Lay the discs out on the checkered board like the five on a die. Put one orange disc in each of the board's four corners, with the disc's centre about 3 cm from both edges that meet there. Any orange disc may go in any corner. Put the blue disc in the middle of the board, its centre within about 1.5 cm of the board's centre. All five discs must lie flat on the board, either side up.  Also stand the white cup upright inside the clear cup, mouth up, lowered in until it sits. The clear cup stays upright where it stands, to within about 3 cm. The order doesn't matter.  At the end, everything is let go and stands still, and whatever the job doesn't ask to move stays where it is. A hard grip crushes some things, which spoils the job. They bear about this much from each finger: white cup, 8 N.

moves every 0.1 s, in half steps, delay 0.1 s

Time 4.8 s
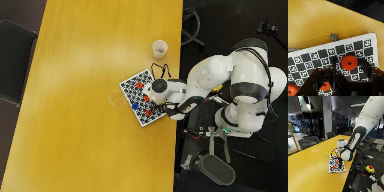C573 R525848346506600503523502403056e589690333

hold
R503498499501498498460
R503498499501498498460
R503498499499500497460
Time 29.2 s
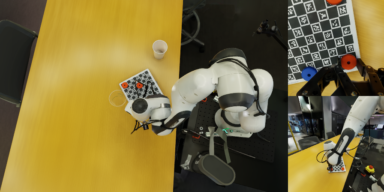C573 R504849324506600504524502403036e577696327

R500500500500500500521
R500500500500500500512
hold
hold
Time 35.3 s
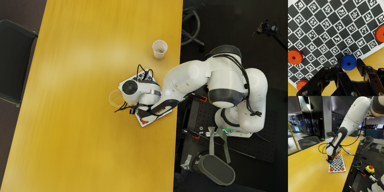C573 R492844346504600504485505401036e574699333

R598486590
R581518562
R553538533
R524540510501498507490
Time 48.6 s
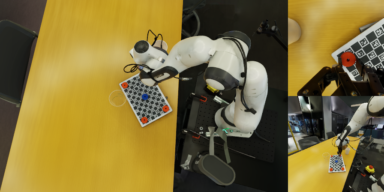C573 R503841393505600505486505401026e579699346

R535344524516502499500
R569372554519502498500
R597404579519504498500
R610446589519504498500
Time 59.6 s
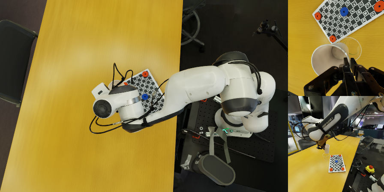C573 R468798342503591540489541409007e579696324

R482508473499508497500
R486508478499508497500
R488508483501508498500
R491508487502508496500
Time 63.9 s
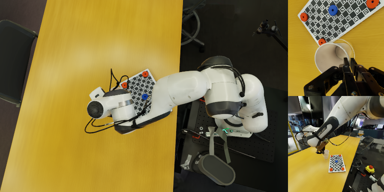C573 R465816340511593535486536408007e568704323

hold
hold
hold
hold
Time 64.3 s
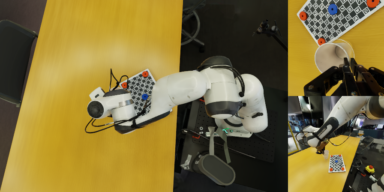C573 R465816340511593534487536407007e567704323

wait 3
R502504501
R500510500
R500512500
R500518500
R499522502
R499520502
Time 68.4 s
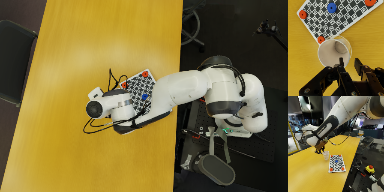C573 R463809338509594534486535407030e569702323

R506404483502498496540
R508446488500500496540
R509484495500500496535
R508504502501500494526
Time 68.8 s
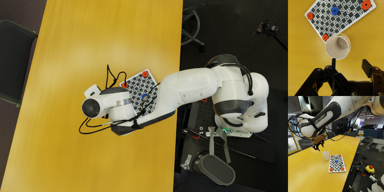C573 R463796336508594534486534407067e573699323

R507508504501500494517
R507506504501500494508
R504506502
hold
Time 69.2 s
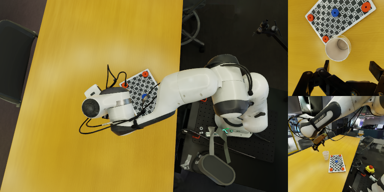C573 R464797336510594534487535407084e573700323

hold
R496498500
R496496500
hold
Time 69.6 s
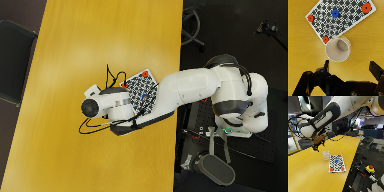C573 R464797336511593534487535407084e572700323

hold
hold
hold
hold
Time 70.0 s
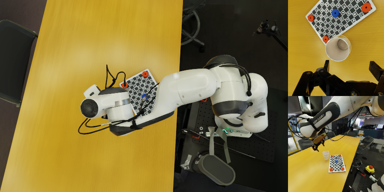C573 R464797336511593534487535407084e572700323

hold
hold
hold
hold
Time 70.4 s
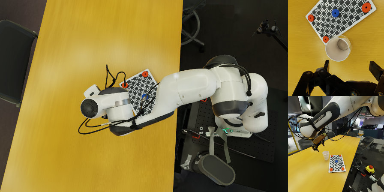C573 R464797336511593534487535407084e572700323

hold
hold
hold
hold
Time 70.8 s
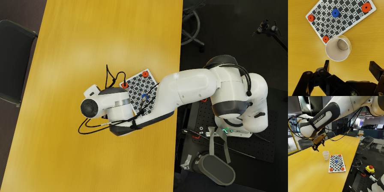C573 R464797336511593534487535407084e572700323

hold
hold
hold
hold
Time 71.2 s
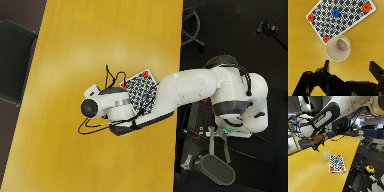C573 R464797336511593534487535407084e572700323

done
